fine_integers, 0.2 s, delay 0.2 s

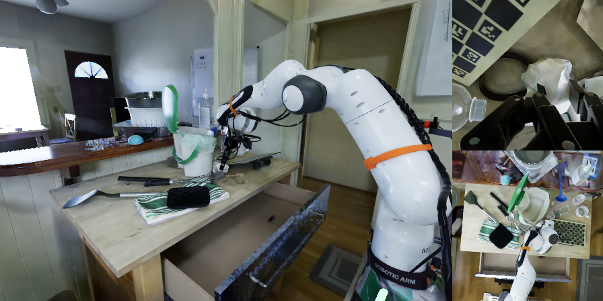R 735 -128 35, 26 20 -95, -59 81 1, 32. Camera -3 635 403, 66 -71 -26, -73 -68 0
73499,-12769,3450,-8745,26856,1562,3193

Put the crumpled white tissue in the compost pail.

73245,-12956,3683,-8706,26873,1531,27
